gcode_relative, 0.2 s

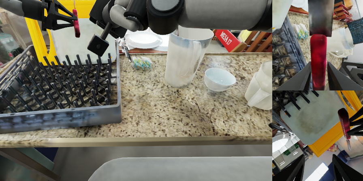R 519 161 290, 73 48 -48, -9 76 64, 44. L 573 276 285, 40 -82 -41, -30 -54 79, 25. Base. Camera 63 60 447, 71 -1 -71, -1 -100 1

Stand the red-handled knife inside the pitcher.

T1 G91 G1 X-6.3 Y24.6 Z-1.5 A-4.1 B-5.5 C4.0 S44.7
T2 G91 G1 X0.5 Y-1.1 Z0.3 A-0.3 B0.0 C0.0 S20.5
